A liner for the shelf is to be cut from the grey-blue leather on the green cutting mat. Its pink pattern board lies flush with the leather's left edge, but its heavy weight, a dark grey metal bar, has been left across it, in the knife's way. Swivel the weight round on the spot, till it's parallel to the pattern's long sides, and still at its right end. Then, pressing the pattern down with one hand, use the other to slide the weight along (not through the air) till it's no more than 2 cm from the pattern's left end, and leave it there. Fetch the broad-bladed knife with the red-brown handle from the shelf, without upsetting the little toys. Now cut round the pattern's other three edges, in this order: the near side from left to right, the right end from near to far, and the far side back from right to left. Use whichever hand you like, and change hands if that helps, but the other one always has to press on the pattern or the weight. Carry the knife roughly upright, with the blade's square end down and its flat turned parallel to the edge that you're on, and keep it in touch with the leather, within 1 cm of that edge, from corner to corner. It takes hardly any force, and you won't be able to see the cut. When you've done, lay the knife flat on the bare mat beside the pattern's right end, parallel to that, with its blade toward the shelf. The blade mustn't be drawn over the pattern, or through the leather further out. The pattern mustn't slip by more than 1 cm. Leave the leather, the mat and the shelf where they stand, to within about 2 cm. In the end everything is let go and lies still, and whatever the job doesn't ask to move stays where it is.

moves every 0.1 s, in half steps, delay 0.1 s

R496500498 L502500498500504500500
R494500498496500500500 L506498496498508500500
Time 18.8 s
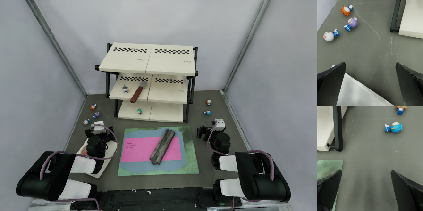C550 R570685362495521598600509504086 L414684360477516596597511522086

R484498493492502502500 L514496491496518502490
R477496489488504501500 L523492487494528502490
R467488486486506503500 L535486484494540504483
R465490482482510503500 L545490480492550504490
R465500476474514505500 L555498477486558505483
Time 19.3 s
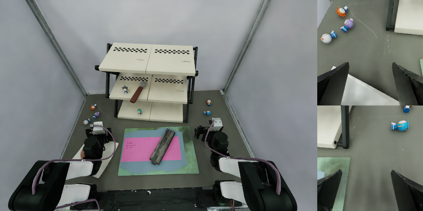C550 R564683360493525597599509505086 L415682358486517598599512512071

R465508472468516504500 L559504473484562505490
R465512468462520504500 L563506471482564505483
R464514464460522504500 L565504471482566505490
R462516460458522504500 L567500473482566505483
R462516456456524502500 L567488477486566503489
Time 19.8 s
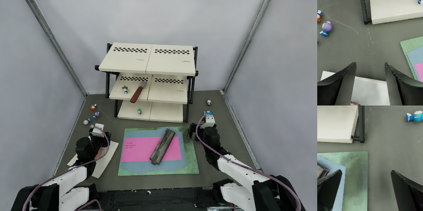C550 R553680357494539592599513502086 L422682353515526595597514481047

R462512454456526502500 L567482477488566503483
R460510452456526502500 L565482473488566503489
R456514448454526500500 L564482469490566504483
R457516444450526500500 L562480467490566504489
R453514442450528500500 L560480465490566502483
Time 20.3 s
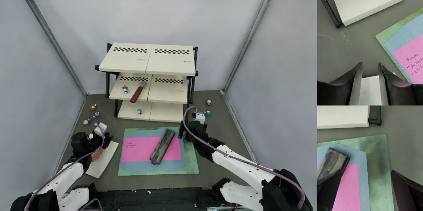C550 R539679351497559581598516492086 L430681350545535583585513449023

R453510442450528500500 L560478465490566502490
R451508438448528498500 L558488463488564501489
R449508435448528498500 L558496459486564499500
R473508447460524494500 L546498464490550498500
R471516443458522496500 L544506462490548498496
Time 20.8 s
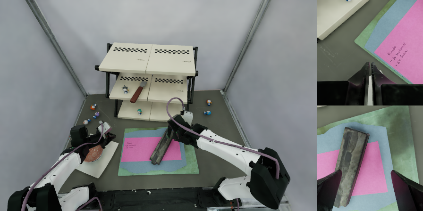C550 R524677344501578562597516479086 L438679346567542561563511423003

R465522438454520496500 L544510462490550498500
R466518448462516498500 L539506470492542496500
R455528446460514498500 L541510470494544496500
R457538440458516498500 L546516466494546496500
R460534448462514498500 L543512470494544494500
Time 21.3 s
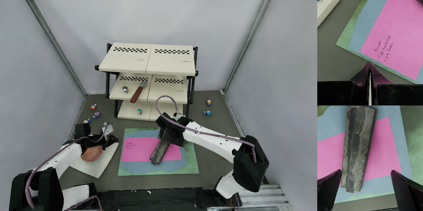C550 R514680338504590544594511468086 L442684342577547543545507411000

R452544448462514500500 L543514472494544494500
R459544446462514500500 L541510470494542492500
R456540450464514500500 L541508472496540492500
R470530459472510499500 L535500476496532490500
R478524463476510497500 L531496477496528490500
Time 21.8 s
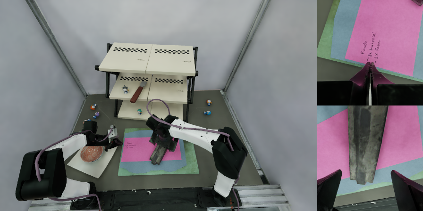C550 R503687332504597525592507461086 L447691338583551522524503403000

R484518465478508497500 L529490481496524490500
R483516469480508497500 L531490483496522490500
R487520469480506495500 L529490483494520490500
R493518470482504493500 L527490483495516488500
R495514472484504493500 L523488487495514488500
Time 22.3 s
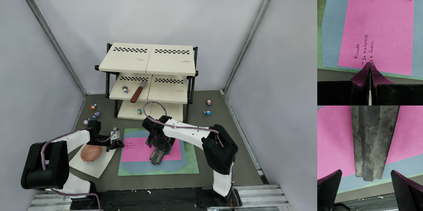C550 R498691329502599516590505457086 L449693337584552512512503401000

R495512472486504493500 L523488487495512488500
R497512472486504493500 L525486487495512488500
R497512474486504493500 L525484487495512488500
R501510476488502493500 L523484489493510488500
R507508478490502492500 L520480491495508488500
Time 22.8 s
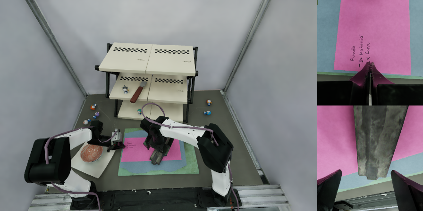C550 R495693328501599511589504455086 L450695336585552507507502400000

R511506480492502492500 L518480491495506488500
R511504482492502492500 L518478491495504488500
R513504483492500492500 L518478493495504488500
R513504483492500492500 L516480495494502490500
R513504485494500492500 L512486495496502492500
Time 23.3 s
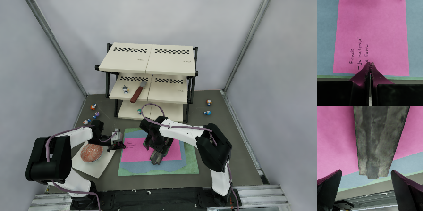C550 R495693327501600509589503454086 L451694335586551504504501400000

R509502488496500494500 L506494496496500496500
R504500494 L502498498
hold
hold
hold
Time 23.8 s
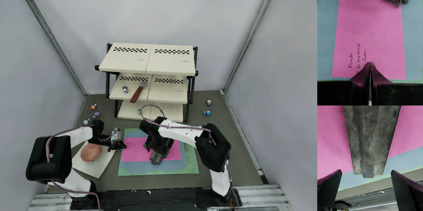C550 R496693325504600506589499454086 L452692334588548503503499400000

hold
R504506500500504500500 L502508502500500500500
R508510498500506500500 L506516502502500498500
R508526498500506500500 L508530500
R508542498 L510540500
R506544500 L500552492498500506500
R500540504 L492552490495500512500
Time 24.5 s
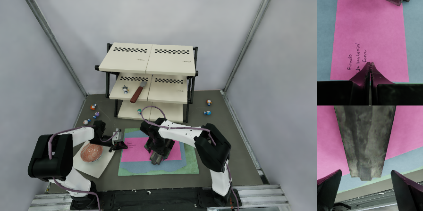C550 R497696324506600505588497453086 L454696334588548502503499400000

R498530506 L486540491497498514500
R498520508 L480540489497498518500
R498514506 L479542485495498520500
R500512504 L477544485495498522500
R502512504 L473548483493498524500
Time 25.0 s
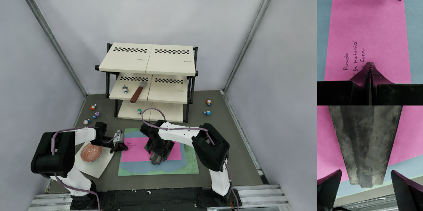C550 R497699324505600506588498452086 L454699334588548501502497400000

R504510502 L473550483493498526500
R504510502 L469556480493498528500
R502506502 L467558478493498530500
L465562478490498532500
L465562478490498532500
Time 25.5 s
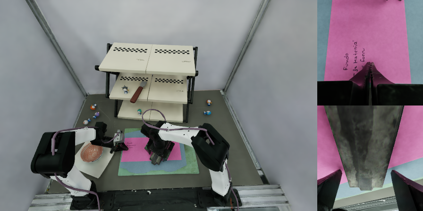C550 R497701324505600506588499452086 L454699334587548501503497400000

L465560478492498532500
L467560478492498532500
L467560478493498530500
L465560478492498532500
L465560478492498532500
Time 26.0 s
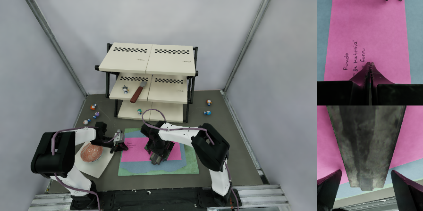C550 R497701324504600507588499452086 L454699334587548501503496400000

L465560478492498532500
L465560478493498530500
R502500500500492500460 L465560478492500532500
R502502500500484500460 L465560478492500532500
R506506498500468500460 L465560478494500532500
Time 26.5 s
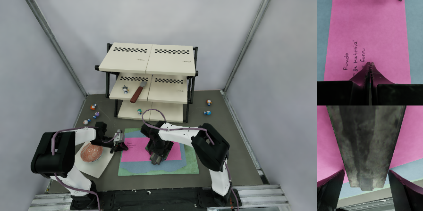C550 R497701324505600506588499453071 L454699334587548501503496400000

R508506496500454500460 L465560478494500532500
R518506493500438500460 L465560478493500530500
R527504489500426500460 L465560478494500532500
R537502490502418498490 L465560478494500532500
R541500490502416498490 L465560478492500532500
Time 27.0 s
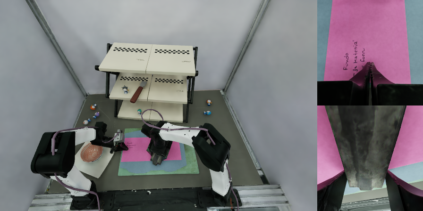C550 R498701324503600506594500465065 L454699334587548501503496400000

R542502492502414498490 L465560478495500530500
R542496496502416498490 L465560478494500532500
R542494498502416498490 L465560478492500532500
R544492500502416498490 L465560478492500532500
R542492504502416498490 L465560478495500530500
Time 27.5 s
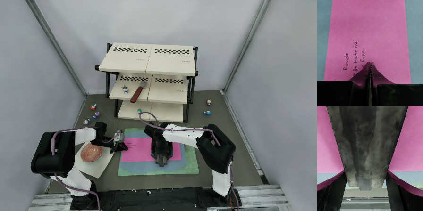C550 R503701322500600506600500500065 L454699334587548501503496400000

R542488506504416498490 L465560478492500532500
R540492510504416500490 L465560478492500532500
R539496512504416500490 L465560478492500532500
R537490516504416502490 L465560478494500532500
R545492520504406502490 L465560478494500532500
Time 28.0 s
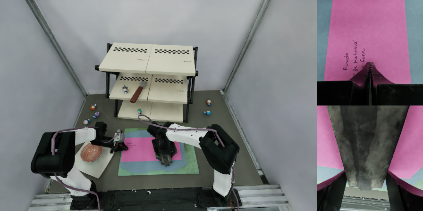C550 R509701323498600506595500530065 L454699334588548501503496400000

R541490522504408500490 L465560478493500530500
R533488522504412502490 L465560478494500532500
R535484528504406502490 L465560478492500532500
R540482534504394502490 L465560478492500532500
R533484532504400502490 L465560478494500532500
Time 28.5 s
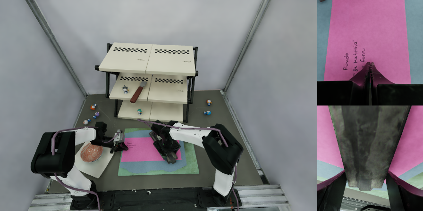C550 R515701326496600504580500560066 L454699334588548501503496400000

R525482531504406504490 L465560478494500532500
R519476531502408504490 L465560478492500532500
R515470529502410504490 L465562478492500532500
R511474531502410504490 L465560478492500532500
R506478532502412504490 L465560478493500530500
